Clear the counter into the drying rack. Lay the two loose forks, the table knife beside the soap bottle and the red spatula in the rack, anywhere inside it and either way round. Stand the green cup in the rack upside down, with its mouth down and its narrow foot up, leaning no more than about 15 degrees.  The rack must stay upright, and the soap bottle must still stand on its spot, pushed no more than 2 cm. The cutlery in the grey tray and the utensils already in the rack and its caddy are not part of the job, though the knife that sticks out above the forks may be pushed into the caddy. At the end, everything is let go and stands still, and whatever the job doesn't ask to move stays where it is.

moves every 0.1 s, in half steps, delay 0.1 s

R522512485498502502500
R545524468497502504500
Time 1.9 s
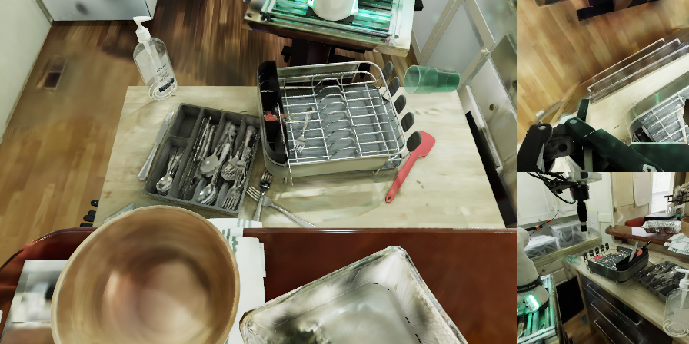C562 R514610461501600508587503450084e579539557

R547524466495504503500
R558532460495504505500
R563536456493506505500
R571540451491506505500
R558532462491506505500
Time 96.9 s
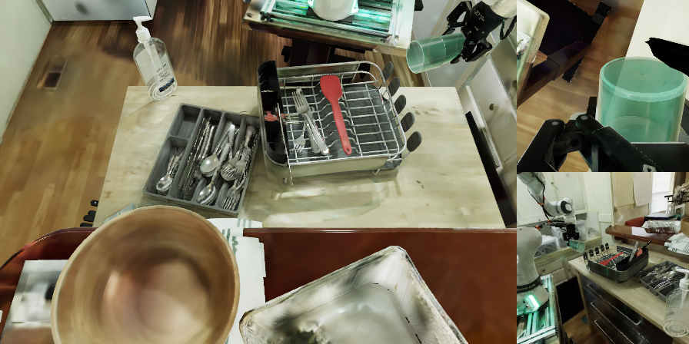C562 R627661428485597520523524406071e585536504

hold
R483470494509494491490
R463440489521490483490
R442410484532484472490
R430390478537482463490
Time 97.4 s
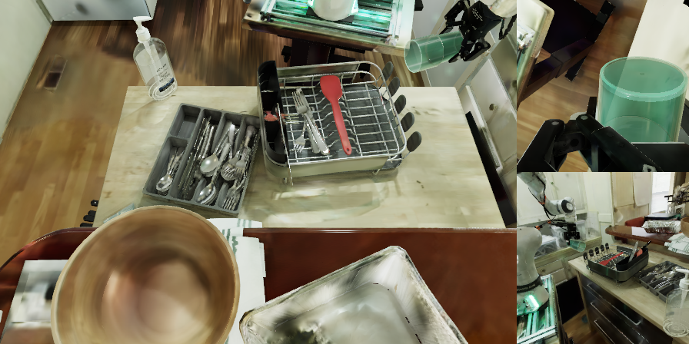C562 R623657428487596526527529408071e583535504

R427398476538480459490
R428416478534480458490
R448442485527484465490
R448462485527484465490
R444472482529482464490
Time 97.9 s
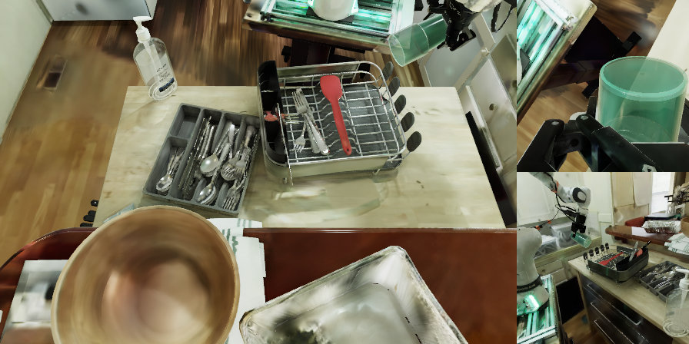C562 R607642425504589545543539418071e577535501

R457484478524484471490
R450494469525484467490
R448502469525482463490
R442510466528482457490e551558394
R435518461529482454490
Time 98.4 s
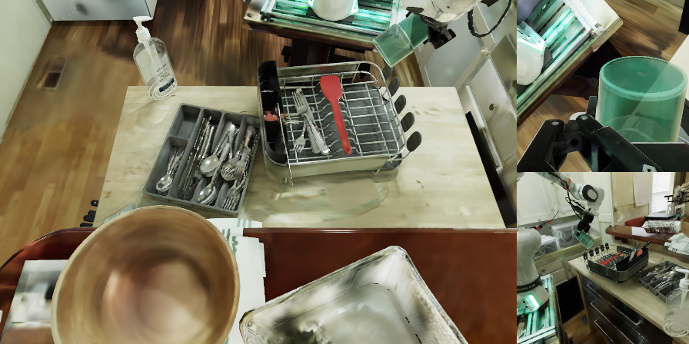C562 R596639424516580558556540428071e579538494

R433526458529482452490
R435532459529482450490
R441536458530484448490
R447538458528484445490
R455536457526486443490
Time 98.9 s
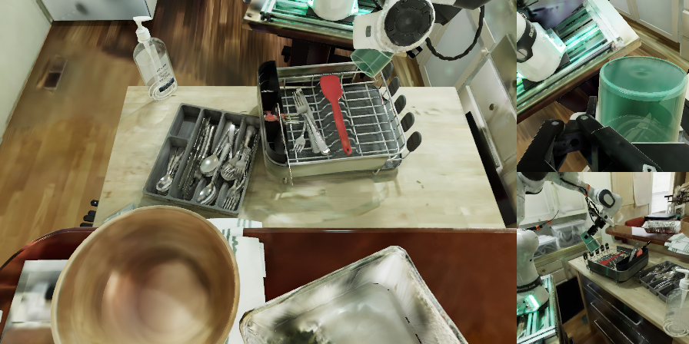C562 R581641421532562572572533439071e582549476

R463532459526488443490
R471530460524490441490
R477528460522490441490
R487542464520492442490
R493556465518494444490
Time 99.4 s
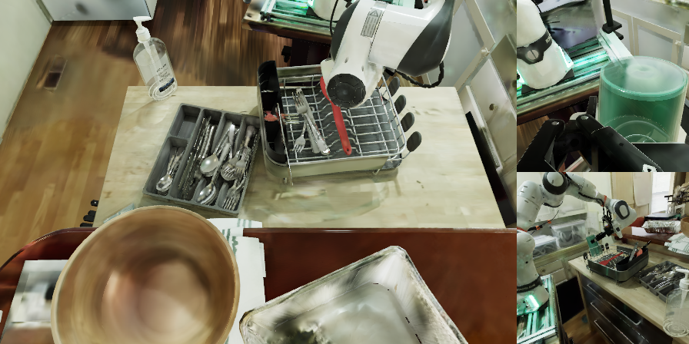C562 R573646418545535582584515448071e575568457

R502568470512496455490
R507568477508496469490
R511560481503496478490
R514546484500498482490
R514534484500498484490
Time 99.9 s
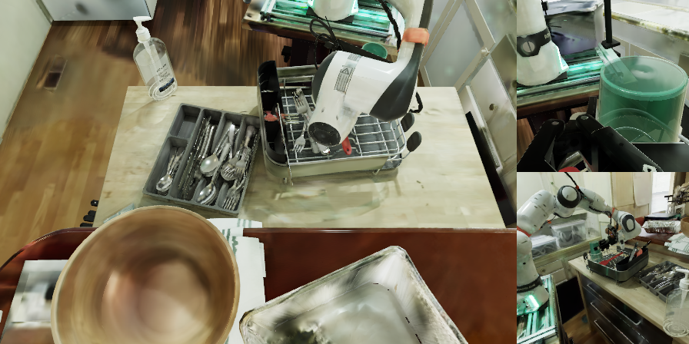C562 R573658416548523585586506450071e569582449

R512526484500500486490
R508520485500502486490e475530488
R508520487500502486490e475526490
R506522489500504488490
R504526488499504490490
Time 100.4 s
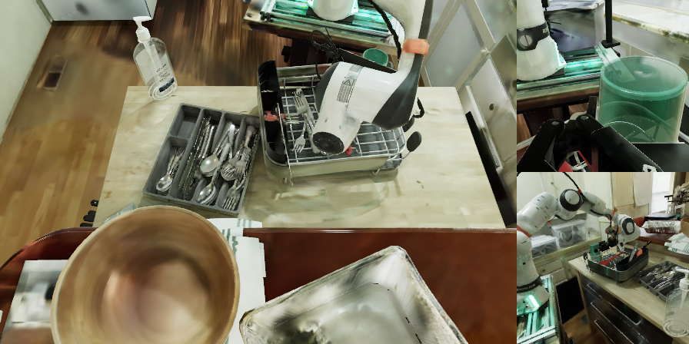C562 R575660416547521585587503451071e569585447

R506530489499502492490
R508528489499502494490
R508524489499502494490
R506518489499502494490
R506516489499502494490
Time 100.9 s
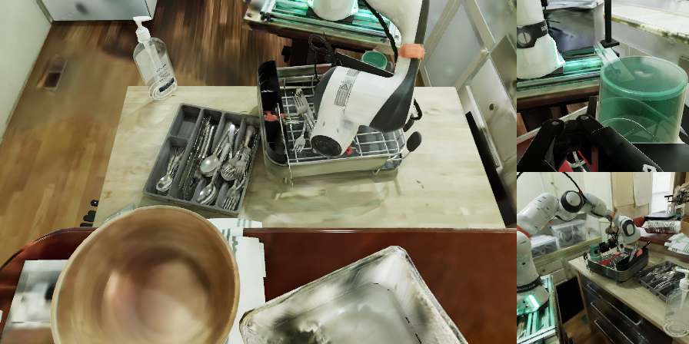C562 R575662416548521585587503451071e568587447

R506514489499502494490
R503514490499502494490
R503510492499504496490
R501506494
R503506496
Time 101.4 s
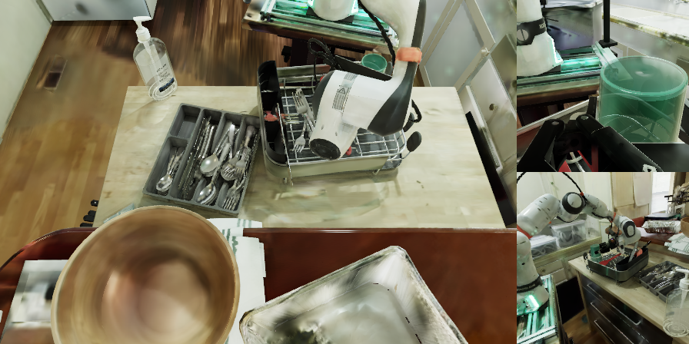C562 R575663414549520585587500450071e567588446

R502506498
R502506500
R502504500
R502504500
R502504500
R502504500
R502504500
R502504500
R502504500
R502504500
R502504500500500500514
R502504500500500500513
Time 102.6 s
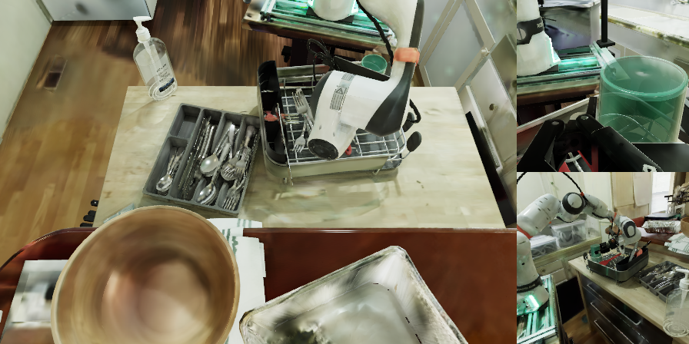C562 R575664414550520585586500449071e567588446

R502504500500500500513
R499498504502498500507
R497486504
R496482501
R494480501
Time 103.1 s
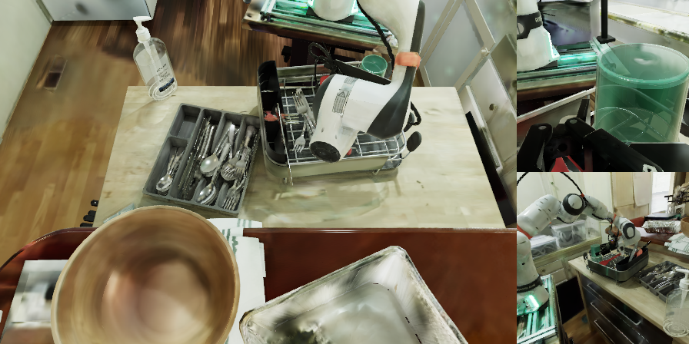C562 R576667414549521585587500450084e567590446

R494480503
R494482503
R495486503
R495490503
R496478497
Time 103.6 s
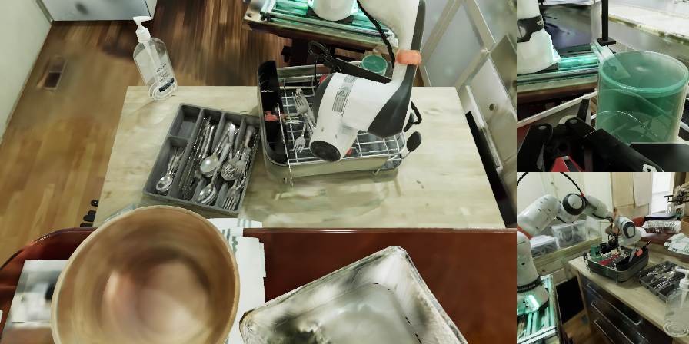C562 R575664414549520585587500450084e567589446

R495466493
R490434484
R485406476
R480380467
R477368460
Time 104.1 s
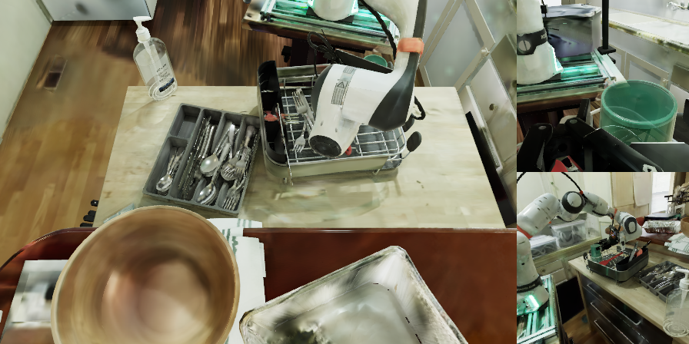C562 R574654412549519585587500450084e565587447

R484408470
R493452479
R504492488
R511510493
R513516496
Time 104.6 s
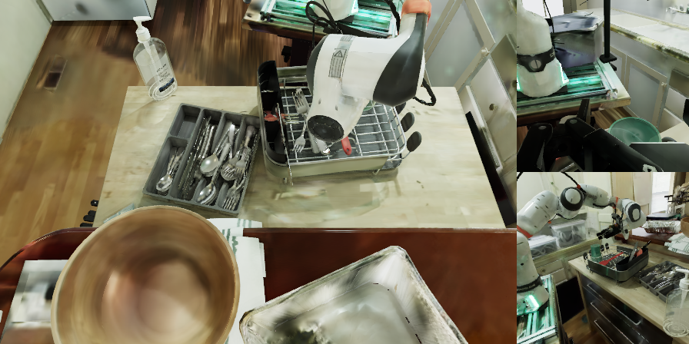C562 R570638408549521585587500450084e561584448

R511514495
R506510497
R503504496
hold
R498496498
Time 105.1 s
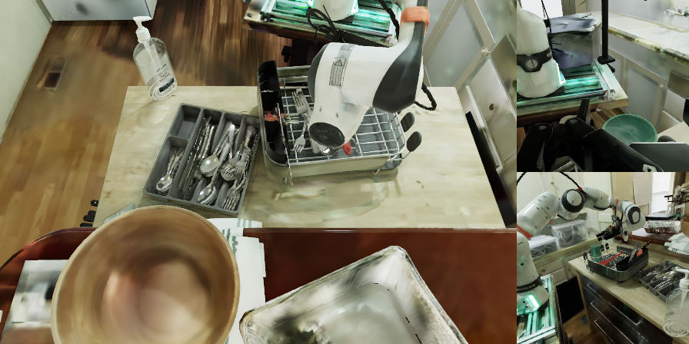C562 R572641408549520585587500450084e562586447

R498496500
hold
hold
hold
hold
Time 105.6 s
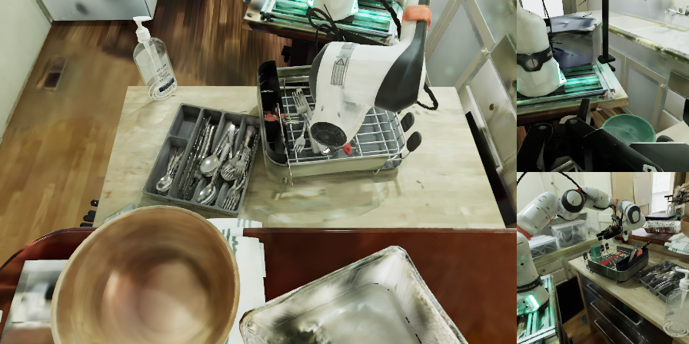C562 R572640408549520585587500450084e562586447

hold
hold
hold
hold
hold
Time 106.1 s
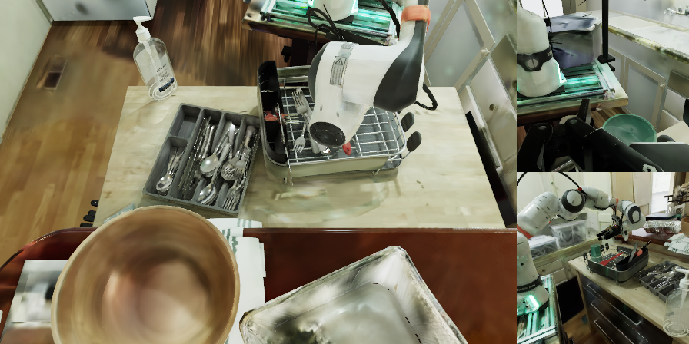C562 R572640408549520585587500450084e561586447

hold
hold
hold
hold
hold
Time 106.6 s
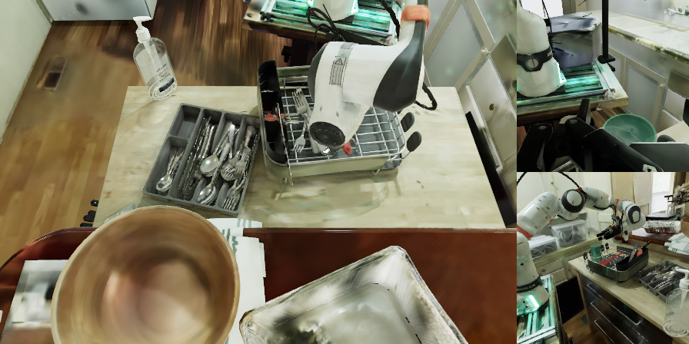C562 R572640408549520585587500450084e561586447

done
